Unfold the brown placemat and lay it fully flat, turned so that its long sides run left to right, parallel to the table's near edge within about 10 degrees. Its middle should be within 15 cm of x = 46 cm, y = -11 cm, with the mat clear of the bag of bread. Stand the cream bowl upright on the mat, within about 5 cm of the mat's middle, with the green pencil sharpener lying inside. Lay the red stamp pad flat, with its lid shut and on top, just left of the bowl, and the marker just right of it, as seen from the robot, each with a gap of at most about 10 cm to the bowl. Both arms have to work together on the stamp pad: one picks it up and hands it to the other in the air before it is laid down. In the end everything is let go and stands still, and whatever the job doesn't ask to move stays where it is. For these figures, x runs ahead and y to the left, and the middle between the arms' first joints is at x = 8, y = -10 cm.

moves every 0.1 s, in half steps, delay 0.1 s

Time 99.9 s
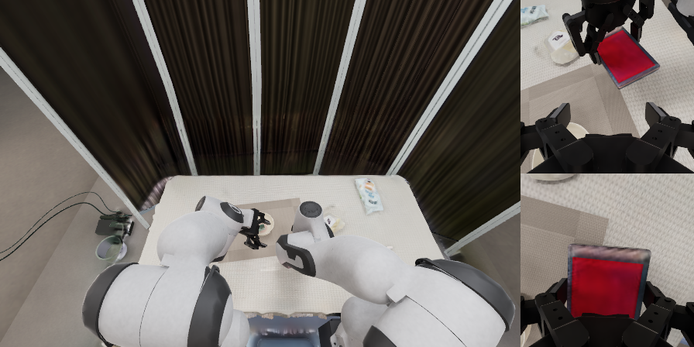C551 R533741347500600502531501405081e560602263 L500726355568573502484518403085e459599268

R464492537497554503490 L528504497
R467492536497552503490 L528504497
R472494529497538503490 L521502498
R475494526497534503490 L520502500
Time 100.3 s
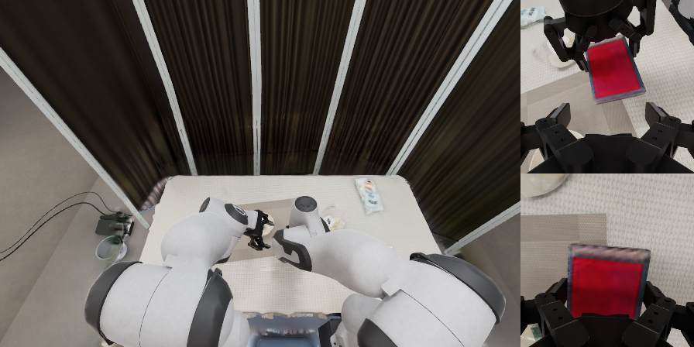C551 R529739351501600502505502400081e558602265 L503727354568573502484518403085e459599268

R477496523497530501490 L517502501
R477496523497532501490 L517504501
R478496521497526501490 L515504500
R481496518497518501490 L518506499
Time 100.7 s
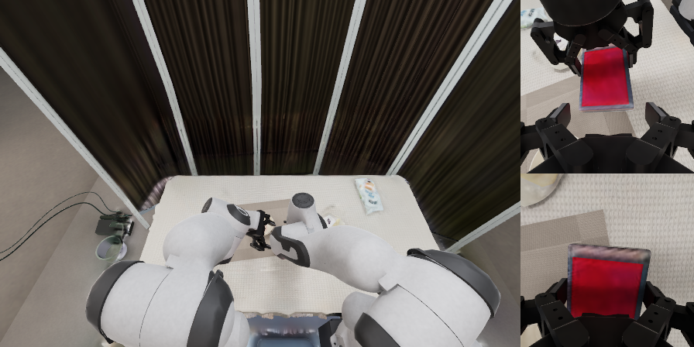C551 R527738353501600501489501401081e558602267 L505727354568574502484518403085e459599268

R485498515497510503490 L522506499
R488500512497506503490 L522506499
R489502510 L518506499
R490502509 L513506501
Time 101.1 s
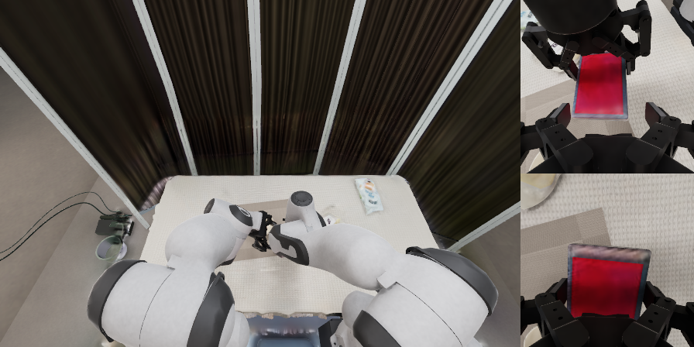C551 R527738354501600501485501401081e557602268 L507727353568574503484518403085e460599267

R490502509 L507504503
R488500508 L505504502
R491500505 L505504502
R497500503 L505504502
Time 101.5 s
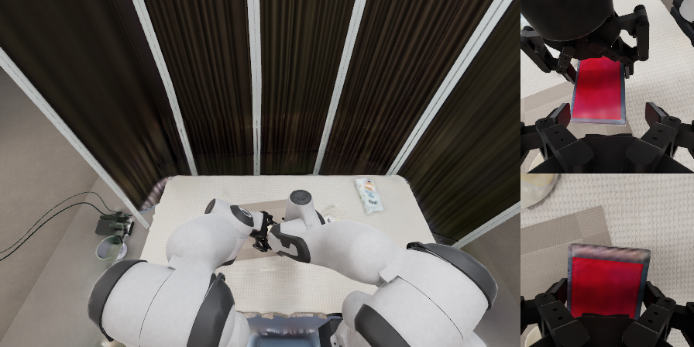C551 R525738355500600500484500401081e558602270 L507727353568574503484518403085e460599267

L505504502
R504500500 L505504504
R504500500 L503504503
L502504505
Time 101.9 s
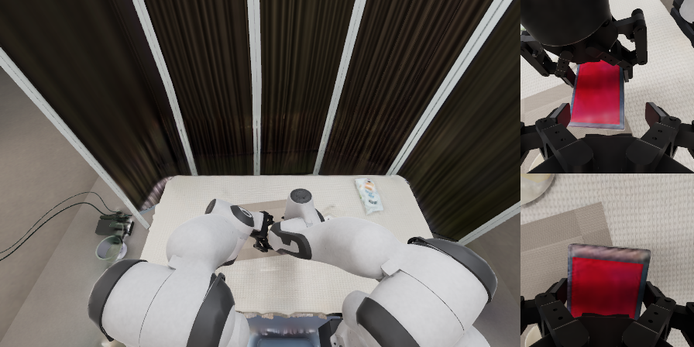C551 R525738355499600499483499401081e560602272 L508727353568573502484518403085e460599268

L502504505
L501502507
L501500507
L501498507
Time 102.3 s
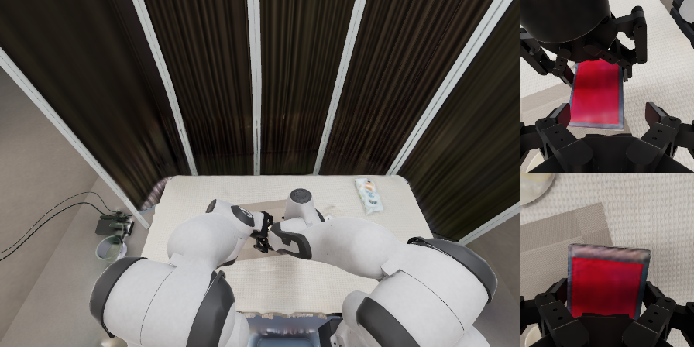C551 R525738355499600499483499401081e560602272 L508728353568573502484517403085e460599269

L500498504
hold
hold
hold
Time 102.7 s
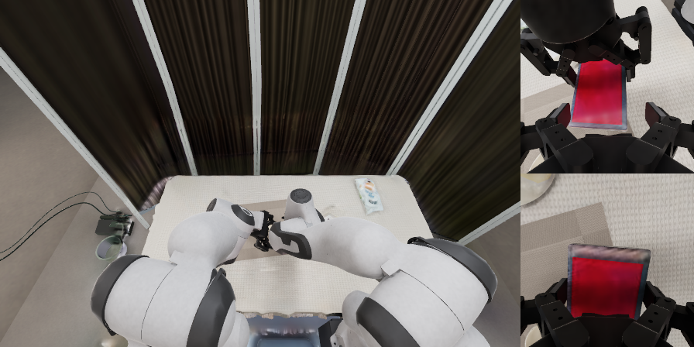C551 R525738355499600499483499401081e560602272 L508728354568573502484517403085e460599270

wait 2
L509518500503508499500
L518536504503514499500
L515548505500512500500
L512554508500508500500
L509540510
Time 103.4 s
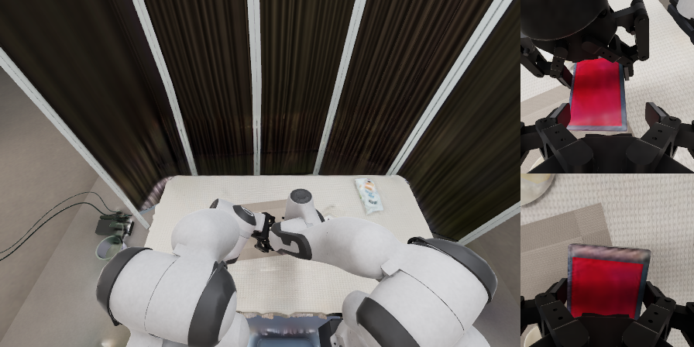C551 R525738355499600499483499401081e560602272 L510731354568573500480518404085e460600274

L506524511
L506508516
L507498518
L506496525
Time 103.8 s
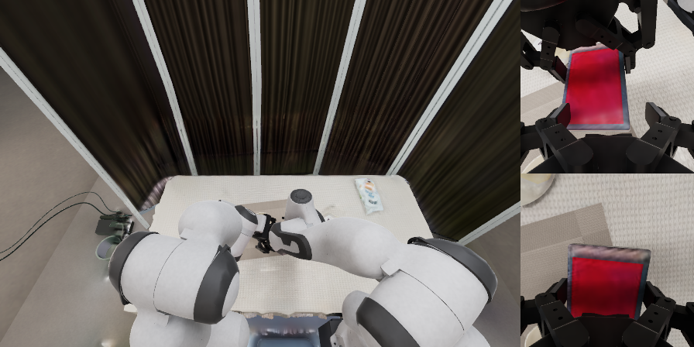C551 R525738355499600499483499401081e559602272 L510736355568573498479518404085e460600280

L507498529
L507502529497500501500
L508504527
L504506519490500502500
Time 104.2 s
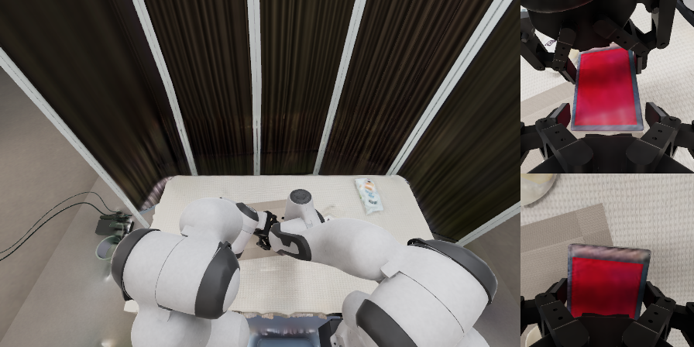C551 R525738355500600500484500401081e559602271 L511735358569573499479519404085e460601282

L501508513485500504500
L499506513482500505500
L499504513481500504500
L501502513481500504500
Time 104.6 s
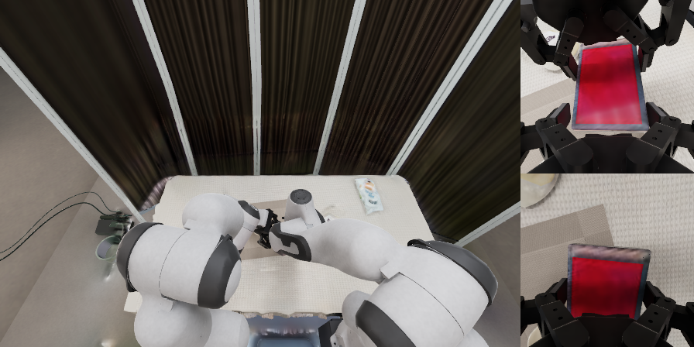C551 R525738356500600501483501401081e559602271 L512737359567574496479514403085e461602286

R497500497 L500502515479500504500
R497500497 L500500515481500504500
R497500497 L500500515481500503500
R497500497 L498498510486500502500
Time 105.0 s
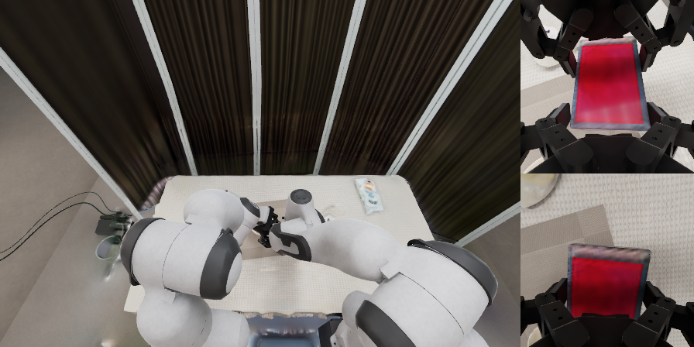C551 R526738356500600501483501401081e559602271 L512738359566574489478505403085e461602289

R497500497 L497496503490500502500
R497500497 L495494498493500501500
R495500498 L493494497
R495500498 L493494497
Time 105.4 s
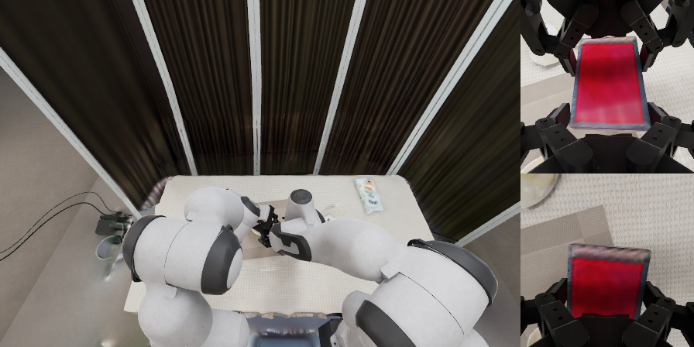C551 R526738355500600500483500401081e559602271 L512738359566574487478502402085e460603290

R496500498 L492492499
R496500500 L494492499
R496500500 L494492499
L495492502
L497492503
L498492504
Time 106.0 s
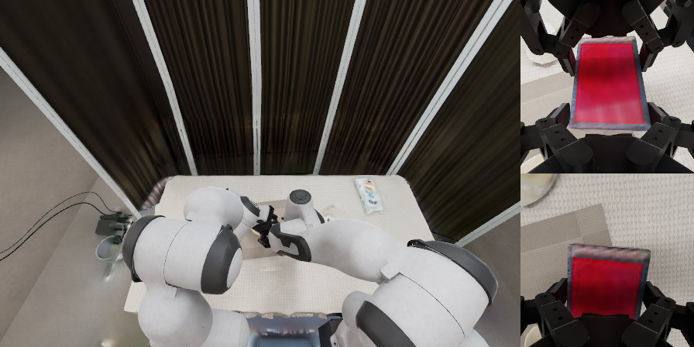C551 R525738355500600500484500401081e559602271 L512738358565574485478500402085e460603290

L501492503
R504502500 L502494501
R504504500 L502496501
R504504500 L502496501
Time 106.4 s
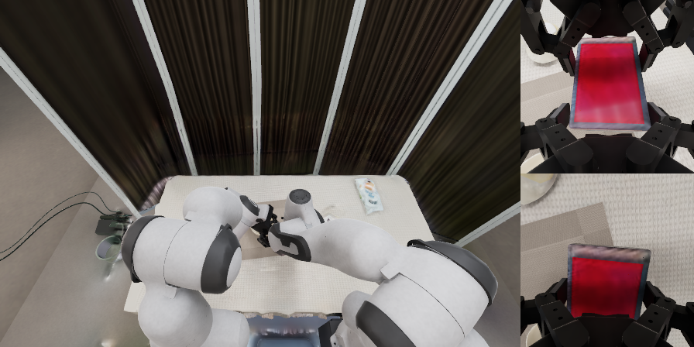C551 R525738355500600500484500401081e559602271 L511738359565574485478499402085e460603290

R504504500 L502496501
R504504500 L502496501
R503502499
hold
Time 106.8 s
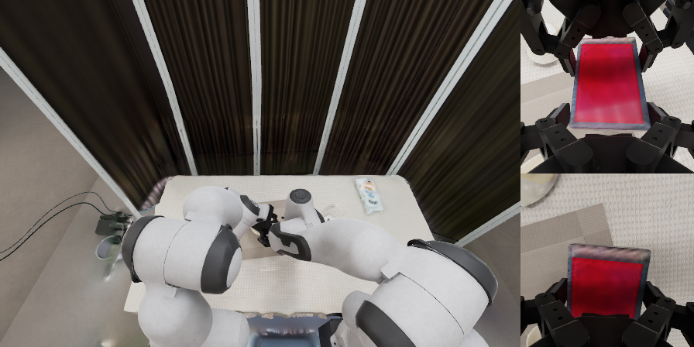C551 R525738355500600500483500401081e559602271 L512738359565574485478500402085e460603290

hold
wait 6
L498498499500500500460
L498498499500500500460
L498500499500500500460
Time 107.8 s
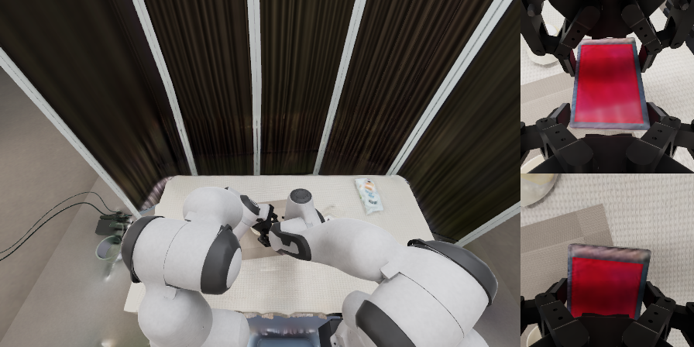C551 R525738356500600500483500401081e559602271 L512737359565574485478499402082e460603290

L499500502502500501460
L499500502502500501460
L499500502502500501460
hold
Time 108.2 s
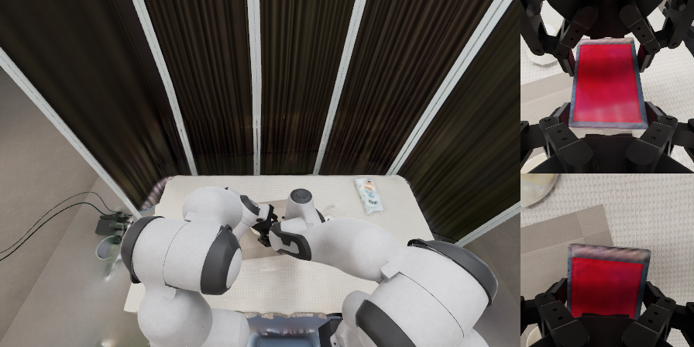C551 R525738356500600500483500401081e559602271 L512737359565574485478499402080e460603290

hold
hold
hold
R499502497500500500514
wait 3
